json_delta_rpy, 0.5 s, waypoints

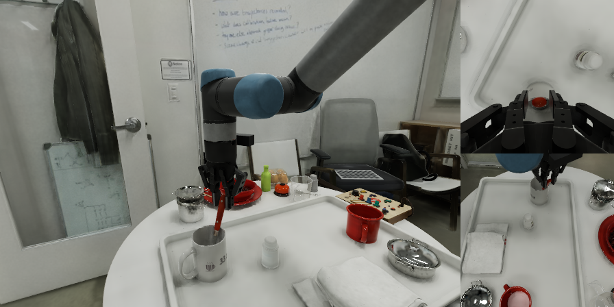R 677 216 164, 0 0 -100, -90 -44 0, 29. Camera 223 434 414, 85 -46 -25, -48 -88 -3

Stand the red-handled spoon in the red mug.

{"arm": {"position": {"x": 1.2, "y": -5.0, "z": 32.2}, "rotation": {"roll": 0.0, "pitch": 0.0, "yaw": 0.1}, "grip": 0.00}}
